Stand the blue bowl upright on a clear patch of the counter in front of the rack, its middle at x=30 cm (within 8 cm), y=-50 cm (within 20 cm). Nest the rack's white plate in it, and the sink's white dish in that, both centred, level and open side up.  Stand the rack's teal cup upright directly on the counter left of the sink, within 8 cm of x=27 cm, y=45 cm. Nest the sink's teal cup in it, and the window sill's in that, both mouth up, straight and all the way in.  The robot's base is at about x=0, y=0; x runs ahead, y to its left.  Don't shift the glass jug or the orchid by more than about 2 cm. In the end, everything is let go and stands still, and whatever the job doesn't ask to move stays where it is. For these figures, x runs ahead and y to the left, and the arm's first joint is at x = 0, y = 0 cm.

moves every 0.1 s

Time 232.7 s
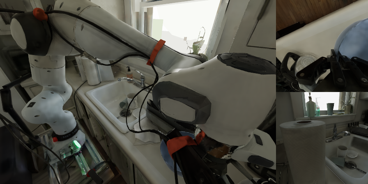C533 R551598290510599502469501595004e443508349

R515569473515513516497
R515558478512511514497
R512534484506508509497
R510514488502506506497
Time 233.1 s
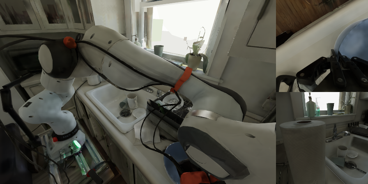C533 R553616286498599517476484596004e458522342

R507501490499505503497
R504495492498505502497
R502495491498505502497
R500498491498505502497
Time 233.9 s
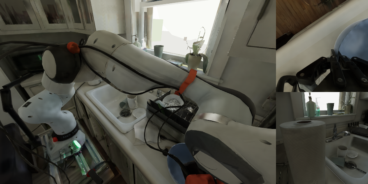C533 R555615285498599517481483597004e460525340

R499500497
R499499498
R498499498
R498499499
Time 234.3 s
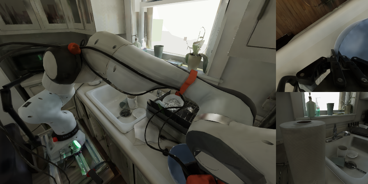C533 R555615284497599516481484597004e460526340

R498500500
hold
hold
hold
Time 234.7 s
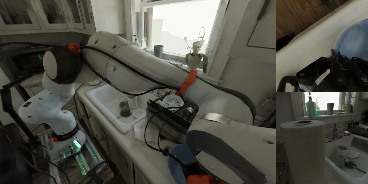C533 R555615284497599516481484597004e460526340

hold
hold
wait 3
R499509500
R499518500501501500497
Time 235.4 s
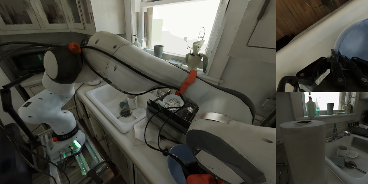C533 R554616284496599515481484597004e460526340

R499525500
R501527500
R504524500
R507518501
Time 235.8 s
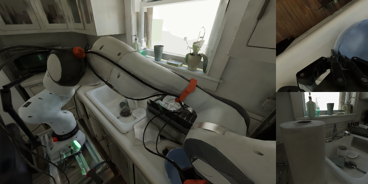C533 R552623283493599515482484597004e462528340

R508514502501500497497
R508511502501500496497
R509511502501500496497
R509511502501500496497
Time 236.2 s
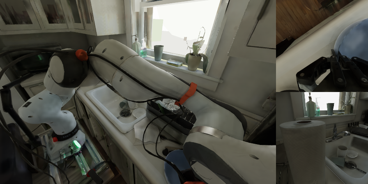C533 R552626283493599515482484597004e462529340

R508512502501500496497
R508512502502500495497
R508509503502500495497
R508506503502500495497
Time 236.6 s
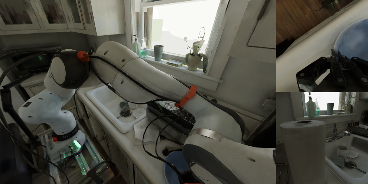C533 R552628283493599515483484597004e463530340

R508505503502500495497
R508505503502500495497
R508505503502500495525
R506504502502500496525
R503503502501499498522
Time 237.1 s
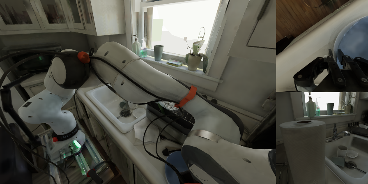C533 R554630284496599515483484597021e463530340

R501500500501499499513
R500498499
R500497499
R500497499
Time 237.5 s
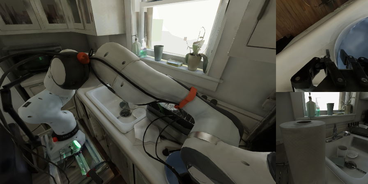C533 R554630284496599516482484597029e463530339

R501497500
R501497501
R501498501
hold
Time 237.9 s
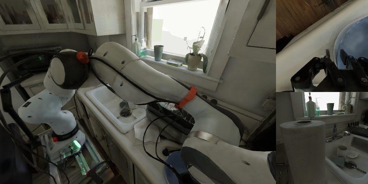C533 R555630284497599516482484597029e463530339

hold
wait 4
R500474498
R500448496
R499430495
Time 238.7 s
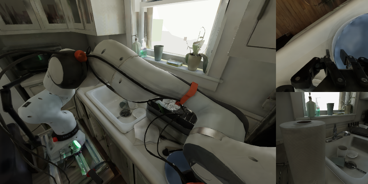C533 R556623284498598517481483597029e462528339

R497423494
R497435504497503501500
R498451514496504501500
R500467537493505501500
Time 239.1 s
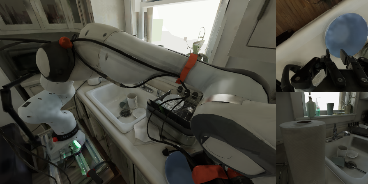C533 R557602285501599517481484597029e457522340

R502476555492506501500
R502482572490507500500
R501485579489508498500
R497487579489509497500
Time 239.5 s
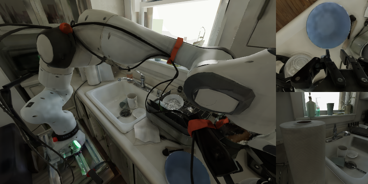C533 R562595306503600509485491599029e452515350

R494488577490509496500
R493489573490509496500
R494490571491509496500
R495491571490509496500
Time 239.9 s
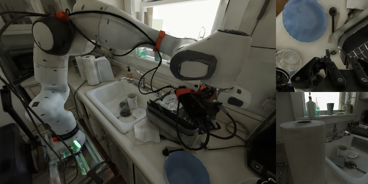C533 R564590330507600500492500600029e444508360

R497492571490508495500
R498493572490508495500
R499494572490508496500
R498495572490508496500
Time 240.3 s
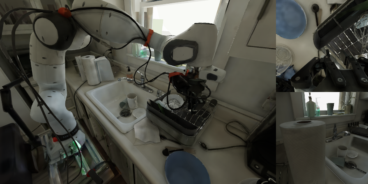C533 R565586354510599491498509600029e439505367

R499495572490508496500
R498496572490508496500
R498496572489508496500
R496497571489508496500
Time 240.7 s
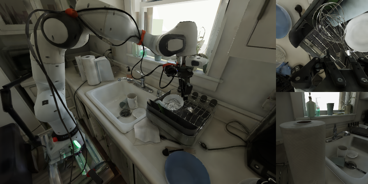C533 R564585378513598483505517598029e437505373

R495498571488508497500
R495502571487508497500
R496504571486509497500
R497507569486509497500
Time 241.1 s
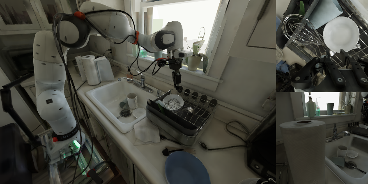C533 R560584402515595473511525596029e437507381

R499508567486509497500
R502513552486509497500
R505517538486509497500
R508518516488507497500
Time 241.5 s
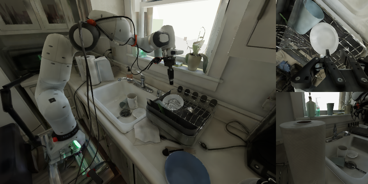C533 R558588419514592464518534592029e440513391

R509515501491505497500
R508509494493503498500
R506502493495503498500
R505498494496502498500
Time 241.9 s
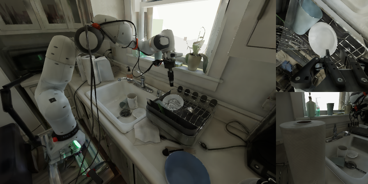C533 R559591419514591460520537591029e442516394

R504498496496502498500
R503499496496502499500
R502500497496502499500
R502501498497501499500
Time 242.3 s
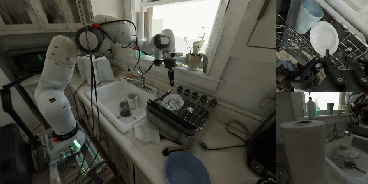C533 R559590418514590458521538590029e442516394

R502501499
hold
hold
hold
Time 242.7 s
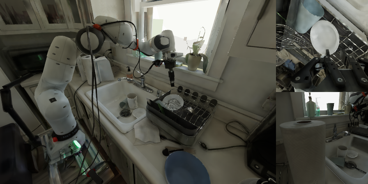C533 R560591418514589457522540589029e443517395

hold
hold
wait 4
R501521503499501501500
R502542507499502502500
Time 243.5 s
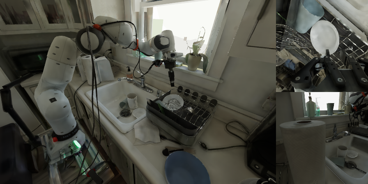C533 R560592418514589456522540589029e443518395

R504551506498502503500
R505553505
R509549498
R510544491503500499500
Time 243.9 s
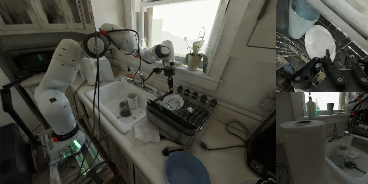C533 R560606417511587452522545586029e446523399

R509530491504500499500
R505518493505500499500
R503508498505500499500
R501504502505500499500
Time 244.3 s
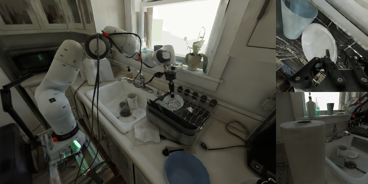C533 R562612415511587452523545586029e448525399

R499503503504500499500
R499504503504500500500
R498503502504500500500
R497503501503500500500
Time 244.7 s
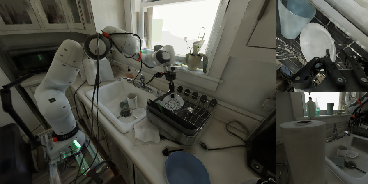C533 R563612415512588453523543587029e448524398

R497501501503500501471
R497500501502500501471
R498500501501500501475
R499500501500500500485
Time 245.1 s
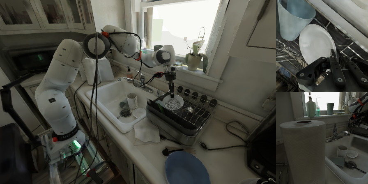C533 R562612415512589455523541588005e448523398

R500501501500500500495
R500500500499500500495
R501499499499500500495
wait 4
R500472501
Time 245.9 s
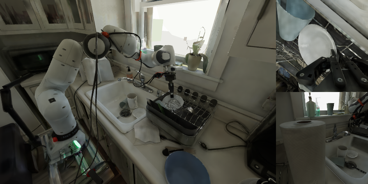C533 R562613416512589456523541588005e448523398

R499446503
R498425504
R497414505
R498417497498496501496
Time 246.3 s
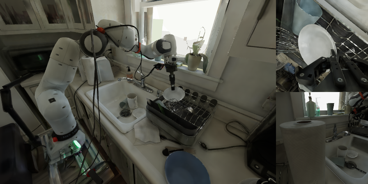C533 R561594417511589456525540588005e445520395

R500425489497494502496
R503437470496491504496
R507446452495488504496
R508457434494486505496
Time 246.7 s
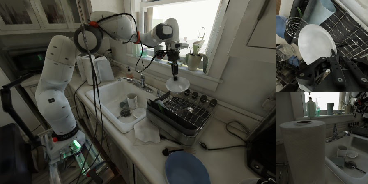C533 R562575409513589456517541589005e443515391

R505465424494485506496
R498481419495484506496
R492495418496484506496
R487509420498483505496
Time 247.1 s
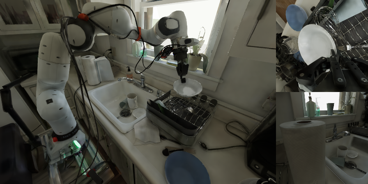C533 R563568385513588454503546589005e439509382

R481519421499483505496
R477524423500483504496
R474526425501483504496
R472528427501483504496
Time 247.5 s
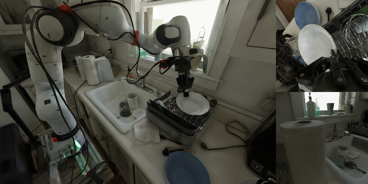C533 R559575361514589456489545588005e432502371

R472528429502484503496
R473531431502484503496
R474532433502484503496
R476535434502483503496
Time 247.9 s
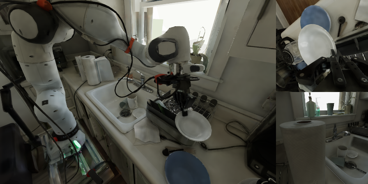C533 R552585339515591460476542588005e425498363

R477537435501483503496
R479540438501483503496
R481542441502483503496
R486542454502484503496
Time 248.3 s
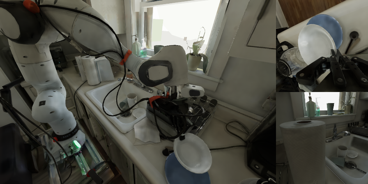C533 R545598320516592464462539584005e424497358

R491540467503485503496
R500527484502489501496
R506516496501493500496
R509505501500495499496
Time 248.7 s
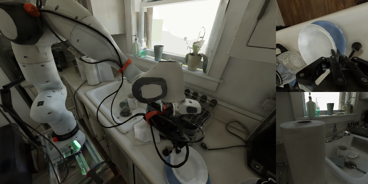C533 R542607315516593468454536581005e425498357

R510500501500496499496
R509498500500497499496
R508497499
R508497499
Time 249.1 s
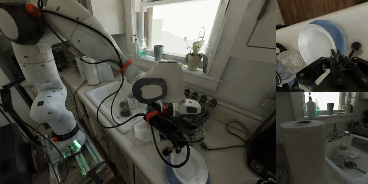C533 R542608315516593468453536581005e426498357

R508497499
R508497498
R506498498
R505498497
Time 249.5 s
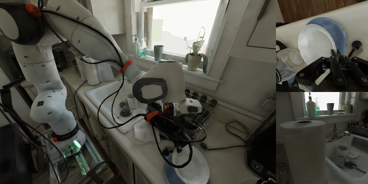C533 R543607315518593469452536580005e426498357

R503499497
R502500498
hold
hold
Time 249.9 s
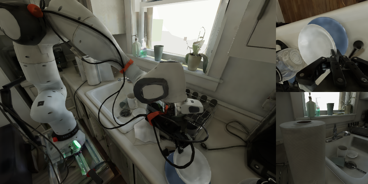C533 R544607315518593468452537580005e427498358

hold
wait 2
R499513499501500500496
R498526499503500500496
R497536498503499501496
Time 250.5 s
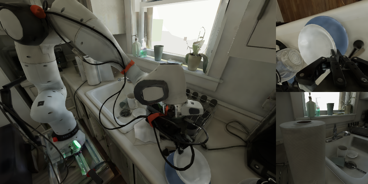C533 R544610315518593470452535580005e428499358

R496540497
R495537497
R496527498
R496521499
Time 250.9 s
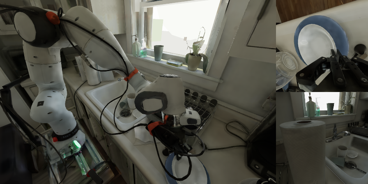C533 R544620314517594470451535580005e434502360

R496517500
R496515500
R495515501
R495515501
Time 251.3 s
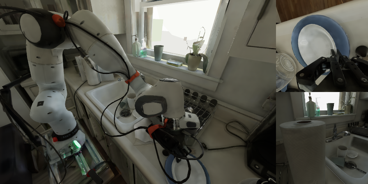C533 R544623314517594469451535580005e437503361

R495514502
R495514502
R495513502
R495510502
